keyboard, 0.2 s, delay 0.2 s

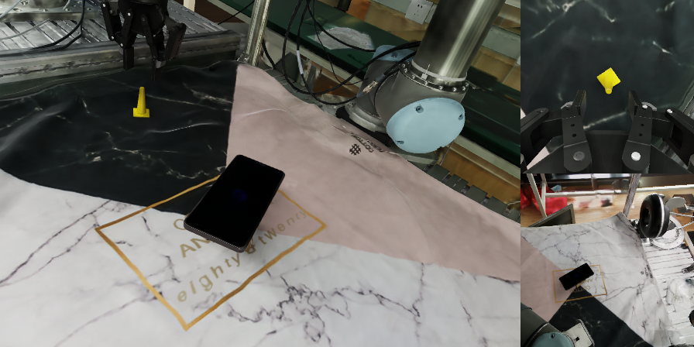R -145 277 597, 0 100 0, -94 0 34, 50. Camera 370, 13 60 79, 98 -22 0

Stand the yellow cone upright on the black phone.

> f7 x1
